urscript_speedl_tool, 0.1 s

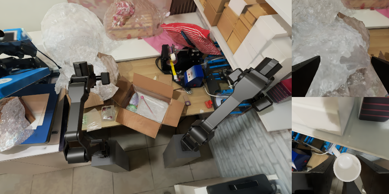R 446 582 352, 53 77 35, 47 7 -88, 31. L -288 679 510, -5 65 76, 100 -1 8, 86. Camera 952, -1 87 49, 100 1 0

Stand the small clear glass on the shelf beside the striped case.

speedl(in_tool([0.016, 0.123, -0.064, -0.26, 0.21, 0.04]), a=5) # right
rq_move(180) # right
speedl(in_tool([0.000, 0.000, 0.000, 0.00, 0.00, 0.00]), a=5) # left
rq_move(0) # left
